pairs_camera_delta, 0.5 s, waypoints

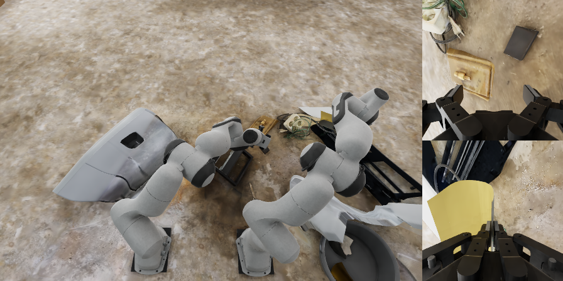R 711 -79 1239, -6 37 93, -53 78 -35, 3. L 292 -24 1370, 31 -1 95, -44 88 16, 85. Camera 1246, 2 -54 -84

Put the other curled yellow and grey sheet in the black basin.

R: position x=+95 y=+210 z=-162 rotation rx=-5.5 ry=+8.8 rz=+17.3 grip=-3 | L: position x=+0 y=+0 z=+0 rotation rx=-0.1 ry=+0.0 rz=+0.0 grip=-1
